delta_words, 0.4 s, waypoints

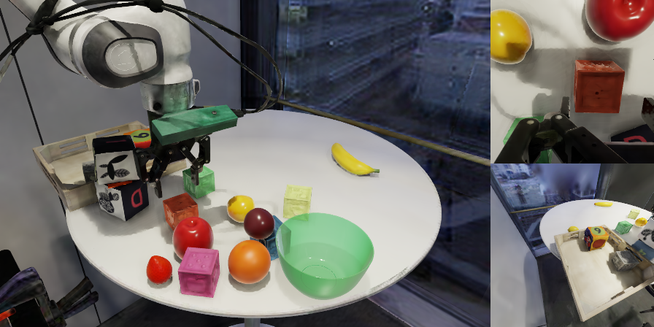R -133 360 554, -1 100 0, -82 -1 -57, 74. Camera 448, 0 48 88, 100 0 0

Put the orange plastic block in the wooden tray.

R right 2 down 50 away 2 tipaway 0 close 1
